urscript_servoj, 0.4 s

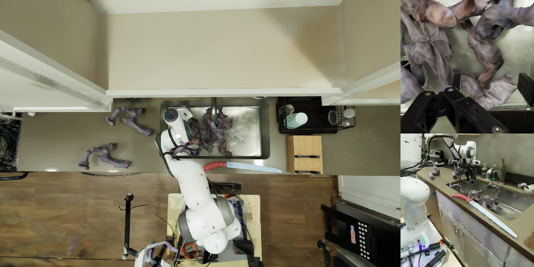R joints 19 16 5 -109 -2 124 26, 560 238 23, -3 -1 -100, 0 100 -1, 71. Camera 420 54 1150, 9 6 -99, 5 -100 -6
servoj([0.3231, 0.2870, 0.0847, -1.9034, -0.0434, 2.1603, 0.4475])
rq_move(49)

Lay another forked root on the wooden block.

servoj([0.2443, 0.0726, 0.1215, -2.1707, 0.4059, 2.2458, 0.2850])
rq_move(50)
